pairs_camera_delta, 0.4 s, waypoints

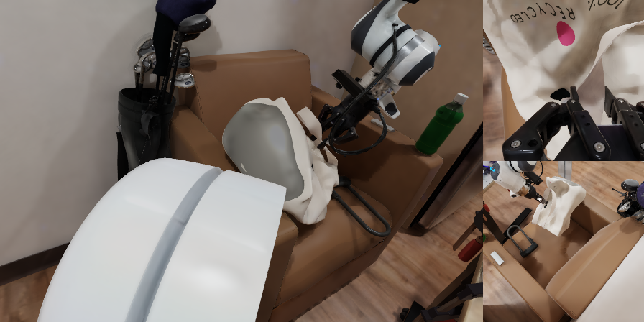R 218 -55 780, -64 66 39, -37 -71 60, 33. Camera 482, 9 -79 -60

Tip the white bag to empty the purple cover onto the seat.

position x=+0 y=-1 z=-5 rotation rx=-0.3 ry=-0.5 rz=+0.6 grip=-33
